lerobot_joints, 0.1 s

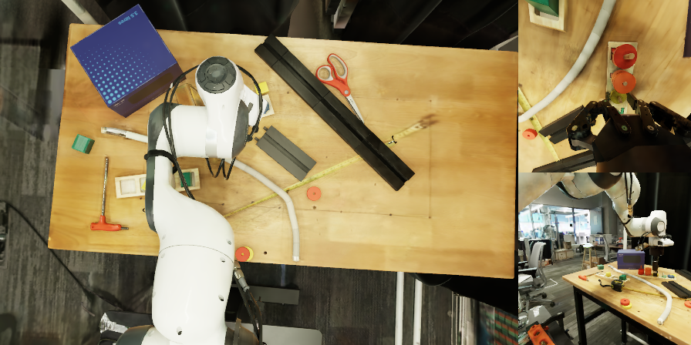R joints 4 50 -1 -74 0 124 68, 749 44 25, 0 0 -100, 91 42 0, 42. Camera 547 -51 1023, 6 1 -100, 12 -99 0
{"j1.pos": 4.0, "j2.pos": 50.3, "j3.pos": -0.9, "j4.pos": -73.7, "j5.pos": 0.3, "j6.pos": 124.3, "j7.pos": 67.7, "grip.pos": 50}

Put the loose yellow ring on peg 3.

{"j1.pos": 4.0, "j2.pos": 48.5, "j3.pos": -0.9, "j4.pos": -73.6, "j5.pos": 0.2, "j6.pos": 122.4, "j7.pos": 67.6, "grip.pos": 64}
